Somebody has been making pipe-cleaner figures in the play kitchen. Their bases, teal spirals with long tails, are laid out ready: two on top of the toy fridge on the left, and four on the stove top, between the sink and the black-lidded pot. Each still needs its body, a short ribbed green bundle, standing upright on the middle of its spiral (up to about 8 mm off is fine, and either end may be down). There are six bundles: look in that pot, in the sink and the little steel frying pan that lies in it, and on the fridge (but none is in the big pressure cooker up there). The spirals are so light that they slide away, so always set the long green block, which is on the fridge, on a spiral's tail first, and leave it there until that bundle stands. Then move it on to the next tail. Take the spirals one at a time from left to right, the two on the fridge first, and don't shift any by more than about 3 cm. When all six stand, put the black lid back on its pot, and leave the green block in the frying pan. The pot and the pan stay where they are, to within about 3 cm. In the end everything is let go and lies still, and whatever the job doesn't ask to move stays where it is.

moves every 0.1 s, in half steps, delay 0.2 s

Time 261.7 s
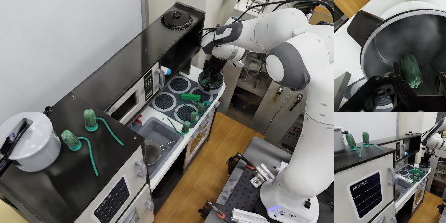C554 R547735461472596492529500404044e588607369

hold
hold
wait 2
R501500496498500500460
R501500496498500500460
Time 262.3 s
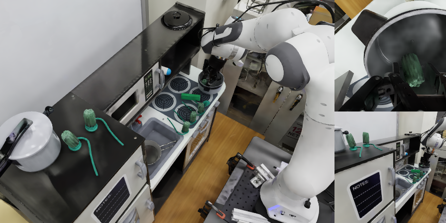C554 R547734461472596492530501404044e588607369

R500500498498500500460
R500500498498500500469
R500500498498500500478
R500500498498500500481
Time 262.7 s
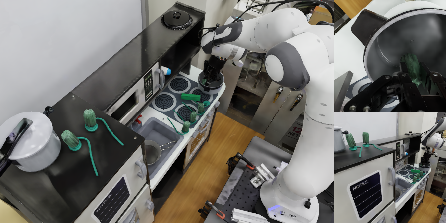C554 R547734461472596492530500404019e588607369

R500500498498500500481
R500500500500500500481
hold
hold
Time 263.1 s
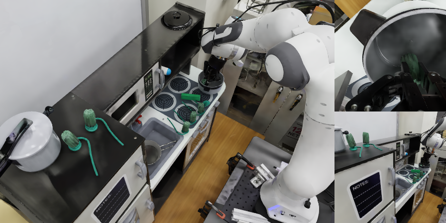C554 R547734461472596491530500405019e588607369

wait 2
R502480500
R502460500
R502414500
R505370497
R513368463500486498490
R522382432502472500490
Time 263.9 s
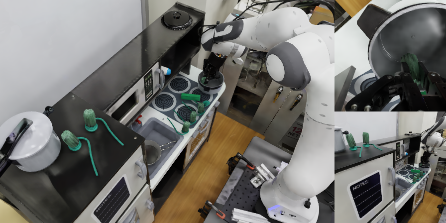C554 R546728462472595491531500405019e590605367

R520426402502462500490
R514466385504458501490
R509492392504464501490
R503512391504462501490
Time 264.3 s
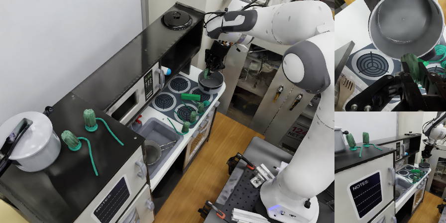C554 R547713455472595488544501410019e595600360

R502520399506462501490
R503522408508464501490
R503514434508476501490
R506520454508480501490
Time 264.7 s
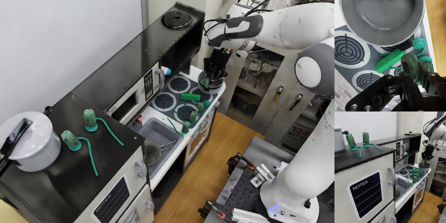C554 R546716442474595482560501420019e598597354

R508524471508482501490
R509530479508482501490
R506530485508484499490
R504528488508486499490
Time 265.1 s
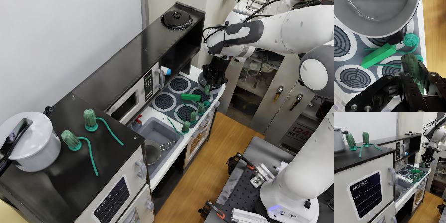C554 R546719437475595480566502425019e599596353

R503528490508486499490
R503528492506488501490
R503528492506488501490
R501526494506490501490
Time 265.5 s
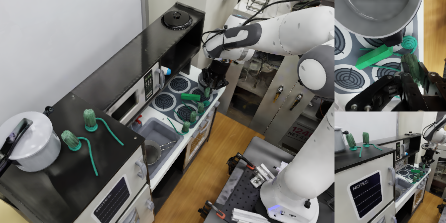C554 R547722435476595480571503429019e598597353

R501520494506492501490
R499514496506494501490
R499510496506496501490
R499506496506498501490
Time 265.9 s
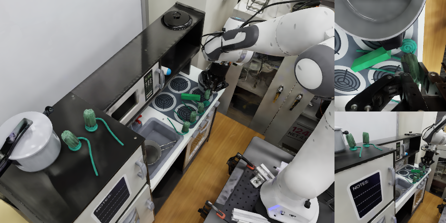C554 R547724435477595479573503432019e597597354

R501506496
R501506496
R501504494
R501502494
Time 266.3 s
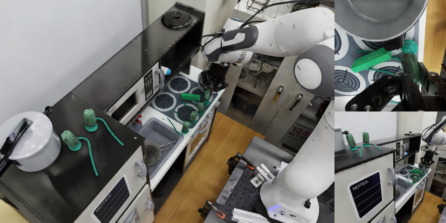C554 R547725435477595480574504433019e597597354

R501496494
R501494496
R502492498
R502494498
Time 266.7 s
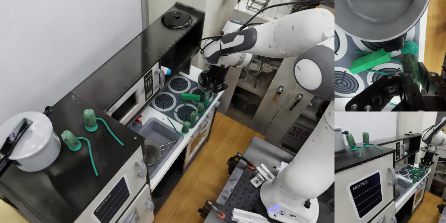C554 R547726435478596481574504433019e597597354

R502496498
hold
hold
hold
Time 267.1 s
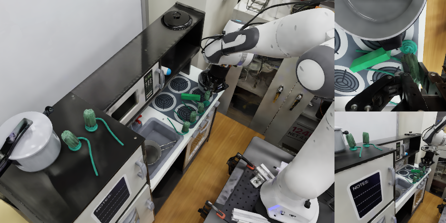C554 R547725435477596482574505433019e597597353

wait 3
R500506502
R500512502
R502514502
R502520502
R503524505
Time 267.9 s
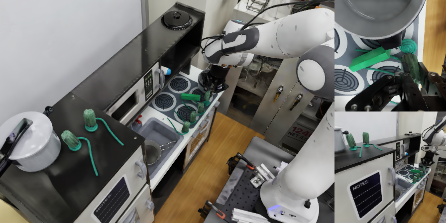C554 R547725434477595481574505433019e597597353

R503524507
R501526508
R501528508
R501526508
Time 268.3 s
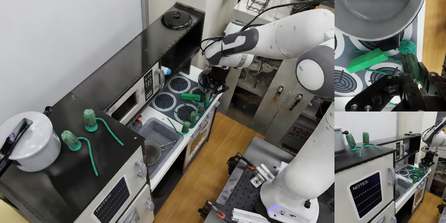C554 R547727433477595481574505433019e597597354

R499524508
R499520508
R499516508
R497512508
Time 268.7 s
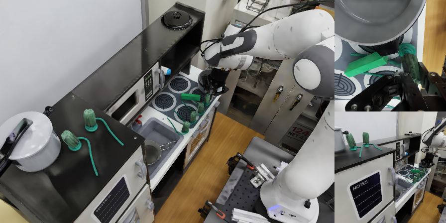C554 R548729434477595481574505433019e596597355

R497510508
R497510508
R497510506
R497506506
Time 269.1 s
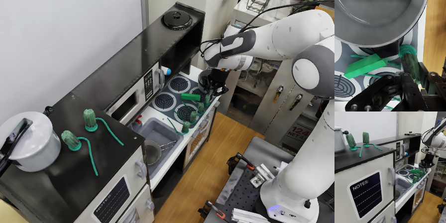C554 R548730434477596482574505433019e596598355

R495504505
R495500505
R497498506
R499496504
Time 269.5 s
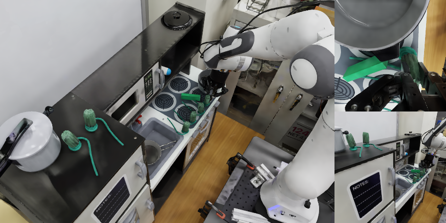C554 R547731434477596482574505433019e595598356

hold
hold
hold
hold
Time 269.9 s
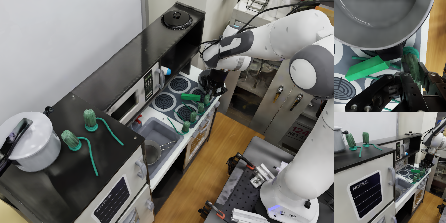C554 R547731435477596482574505433019e595598356

hold
hold
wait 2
R500500498498500500515
R500500498498500500515
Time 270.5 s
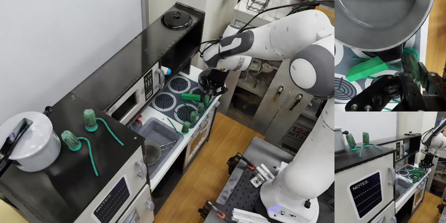C554 R547731435477596482574505433019e595598356

R500500498498500500515
R500500498500500500507
hold
hold
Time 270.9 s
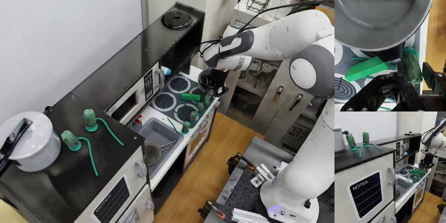C554 R547731435477596482574505433034e595598356

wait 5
R500500500500500500516
R500500500500500500516
R500500500500500500513
hold
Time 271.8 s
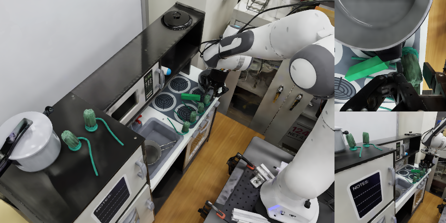C554 R547731435477596482574505433044e595598356

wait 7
R502488500
R502476502
R505452505
R509430505
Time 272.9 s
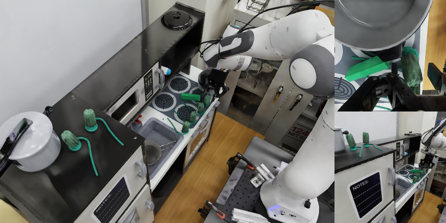C554 R547731435477596482574505433049e596598356

R511396508498518500507
R508370511498534498508
R502352512498548498506
R497346510499552496500
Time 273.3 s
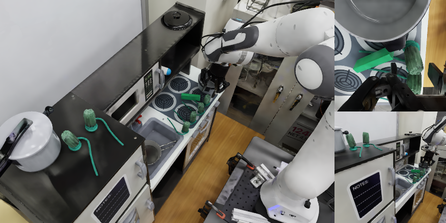C554 R546720437475595483570505429056e599596352

R491350509497556495500
R489354508497556495500
R484360510497556495500
R480364511497556495500
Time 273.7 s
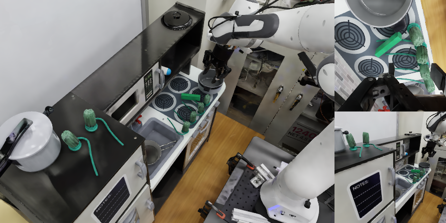C554 R544697440471595489548505413056e606593344

R478366513497556493500
R478368515495558493500
R477370517495558493500
R475370521497558493500
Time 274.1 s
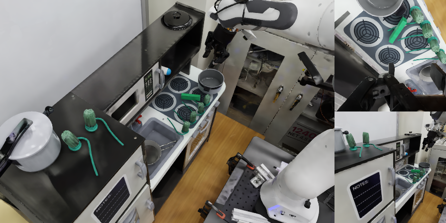C554 R540676442469595496522504403056e610592338

R472374526497558493500
R469376530497558493500
R462380537495558493500
R455386546495558493500
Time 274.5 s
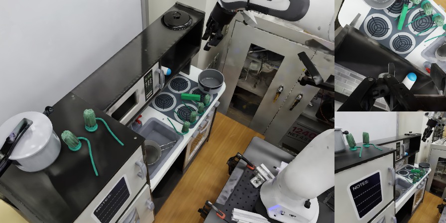C554 R535656445469595504494502400056e610592336

R443398561495558493500
R431412573495560491500
R426438580497554492500
R426462578497548492500
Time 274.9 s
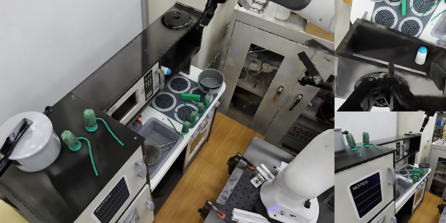C554 R528638450470595510467500406056e606593340

R435478572497540492500
R449486559497532492500
R460496551499528494500
R468502542499526494500
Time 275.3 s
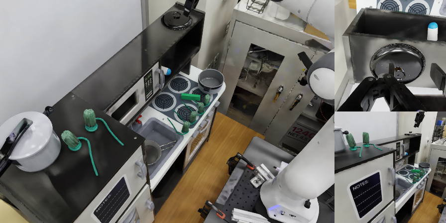C554 R518633459474596514449498414056e598595349

R475506533501524494500
R478508527501520494500
R481506523501518494500
R483506522501518494500
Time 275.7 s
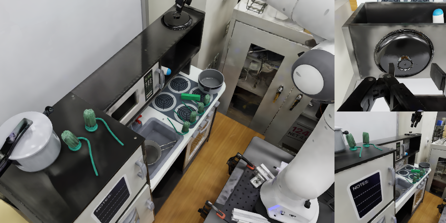C554 R514634463475596515441498420056e593598354

R485506522501516494500
R485508520501516494500
R487508518501514494500
R492506513501510492500
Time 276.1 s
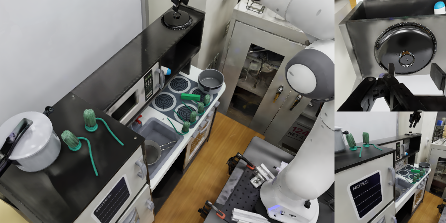C554 R511634465476596516436497423056e591599356

R497504510501508492500
R499502508503506494500
R499500508503506494500
R501500506503506494500
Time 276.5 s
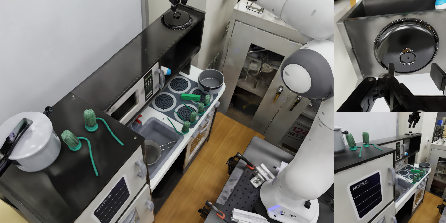C554 R510635466477596516434497425056e590600357

R499502506501506496500
R499502504
R501502504
R504500503
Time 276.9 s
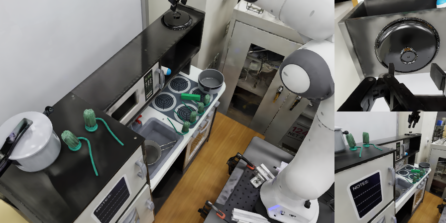C554 R510635466480596518432499426056e589600358

R502500500
hold
hold
hold
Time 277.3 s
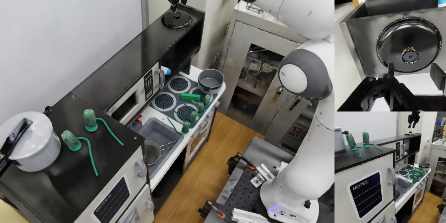C554 R510635467480596518432499427056e588601358

R500510498
R498520498
R498530498
R498536498
R498530500
R498526502
R498524502
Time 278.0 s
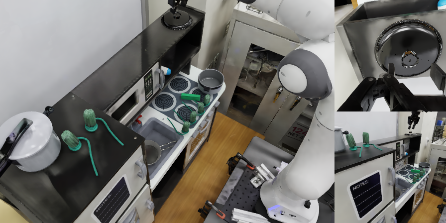C554 R510638467481597516432499427056e588601358

R498522502
R498522502
R498524500
R498522500
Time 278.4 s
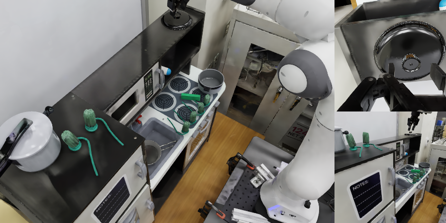C554 R510641467481597516432499427056e588601358

R498516500
R500510498
R500506498
R500506498
